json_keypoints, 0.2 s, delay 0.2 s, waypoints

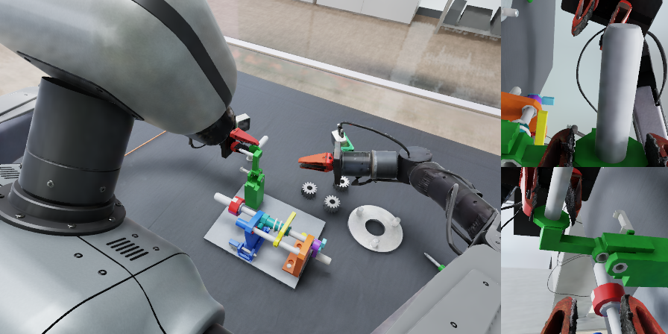R 472 -80 170, -28 93 -22, 22 -17 -96, 19. L 447 51 180, -1 -100 0, 9 0 100, 31. Camera 4 -197 696, 57 33 -76, 50 -87 0
{"right": {"points": [505.4, -192.1, 196.5, 467.7, -76.8, 188.2, 476.2, -83.2, 151.0]}, "left": {"points": [448.3, 170.7, 179.6, 449.1, 50.7, 205.3, 444.3, 50.7, 154.2]}}

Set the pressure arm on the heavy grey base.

{"right": {"points": [504.9, -192.7, 195.1, 467.7, -77.3, 187.6, 475.9, -83.5, 150.5]}, "left": {"points": [447.4, 169.7, 172.7, 445.9, 49.8, 183.5, 443.9, 49.7, 163.6]}}
